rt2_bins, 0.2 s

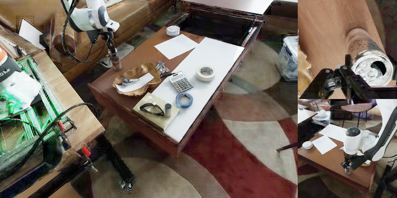R 476 261 130, 0 0 -100, 25 97 0, 54. Camera 153 -603 725, 33 53 -78, 77 -63 -11

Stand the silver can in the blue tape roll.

0 127 127 149 128 128 128 97
